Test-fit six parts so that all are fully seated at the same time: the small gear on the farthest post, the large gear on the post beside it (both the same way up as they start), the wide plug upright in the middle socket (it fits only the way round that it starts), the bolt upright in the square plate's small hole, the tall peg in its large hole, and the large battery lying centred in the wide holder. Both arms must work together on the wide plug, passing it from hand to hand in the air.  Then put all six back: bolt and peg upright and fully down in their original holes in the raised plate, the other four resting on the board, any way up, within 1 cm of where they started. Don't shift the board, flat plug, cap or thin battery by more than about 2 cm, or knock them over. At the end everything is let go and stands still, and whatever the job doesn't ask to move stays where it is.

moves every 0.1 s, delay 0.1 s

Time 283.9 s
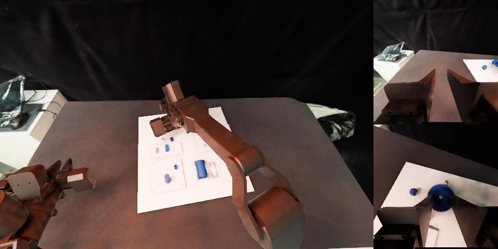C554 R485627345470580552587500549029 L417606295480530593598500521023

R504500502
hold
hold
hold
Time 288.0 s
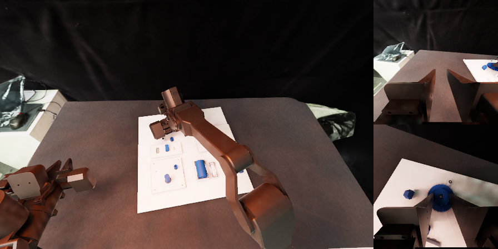C554 R485633348471579554587499548029 L417606295480530593598500521023

hold
R500501500500500500518
R500501500500500500518
R500500500500500500512
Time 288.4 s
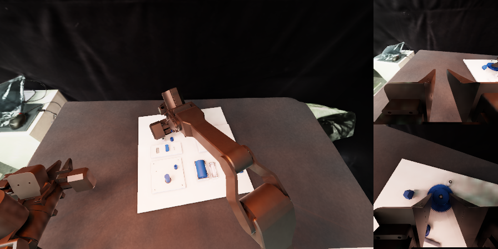C554 R485633348471579554587499548050 L417606295480530593598500521023

hold
hold
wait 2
R500495500
R500491500
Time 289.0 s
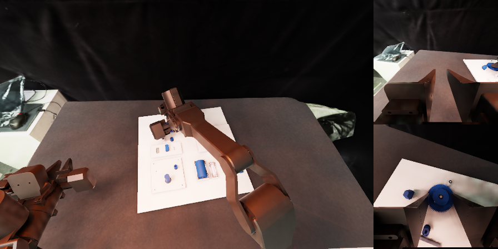C554 R485633348471579554587499548047 L417606295480530593598500521023

R500488500500500500486
R500487500500500500486
R500493500
R500498500500500500506
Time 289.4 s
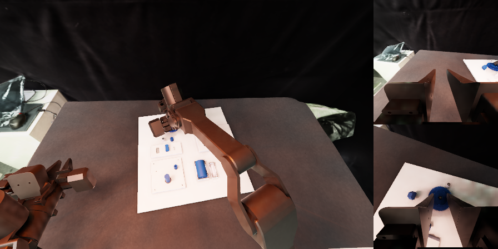C554 R485629348471579554587499548035 L417606295480530593598500521023

hold
hold
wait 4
R504500500
R513499501501502500500
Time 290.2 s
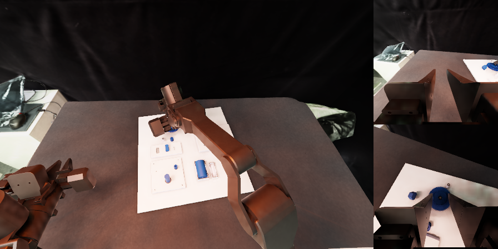C554 R485629348471579554588499548032 L417606295480530593598500521023

R525498502502504501500
R535497502504506502500
R542497499505507502500
R545498495505507502500
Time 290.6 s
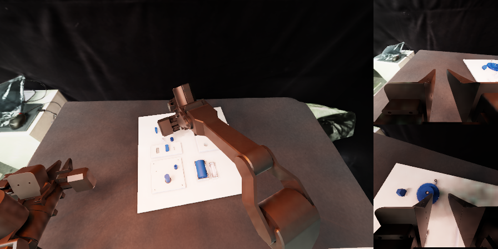C554 R498628348473576559591499542032 L417606295480530593598500521023

R544499492504507502500
R539500490504507502500
R531500490503506501500
R519500492502503501500
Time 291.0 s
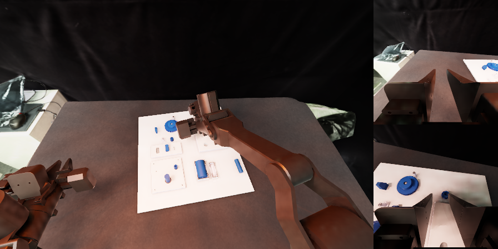C554 R514627345478572566594499533032 L417606295480530593598500521023

R508500496
hold
hold
hold
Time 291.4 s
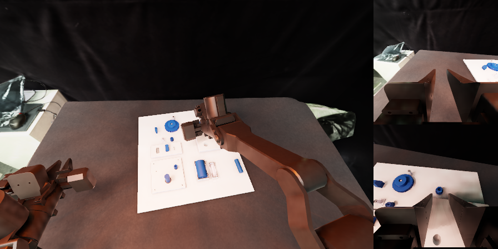C554 R516627344478571567595499532032 L417606295480530593598500521023

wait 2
R499503503
R497504506
R498505506
R499505505
R498505505
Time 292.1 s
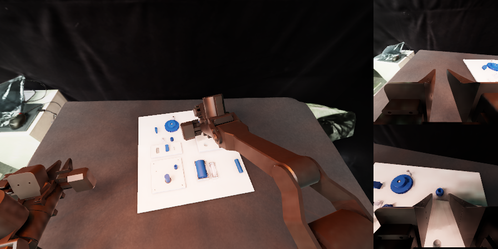C554 R515629346478571567595499532032 L417606295480530593598500521023

R497505506
R498504504
R499502503
R499503503
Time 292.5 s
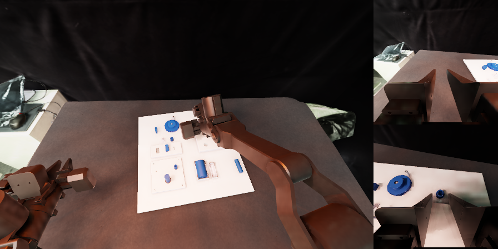C554 R515630348478571567595499532032 L417606295480530593598500521023

R499504504
R499503504
R499504504
R499503504
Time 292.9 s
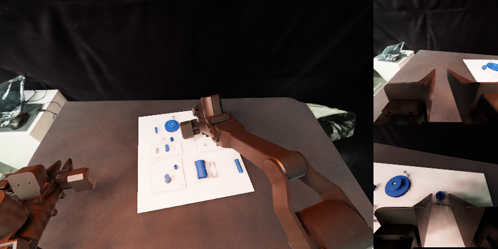C554 R514632349478571567595499532032 L417606295480530593598500521023

R499503503
R499503503
R499502503
R500501502
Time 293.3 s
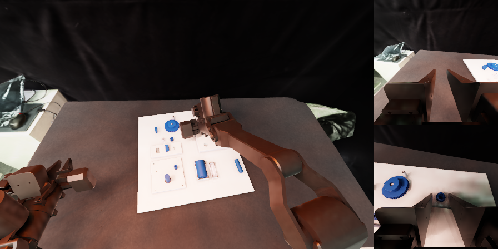C554 R514633350478571567595499532032 L417606295480530593598500521023

hold
R500501500500500499476
R500501500500500499476
R500501500500500500488
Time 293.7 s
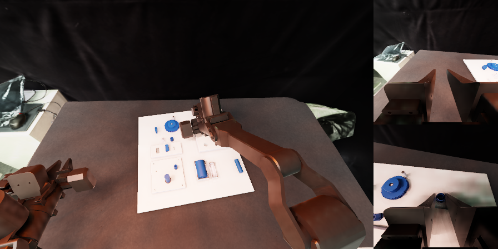C554 R513633350478571567595499532012 L417606295480530593598500521023

hold
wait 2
R500496500500500500505
R500492500
R500493500
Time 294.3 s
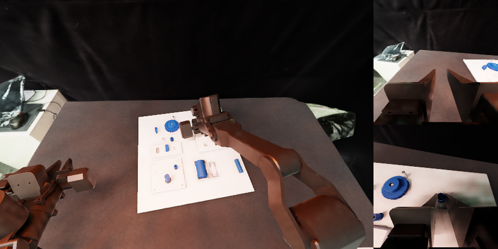C554 R514632350478571567595499532012 L417606295480530593598500521023

R500496500
hold
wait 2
R494497503500499500500
R480495507500495500500
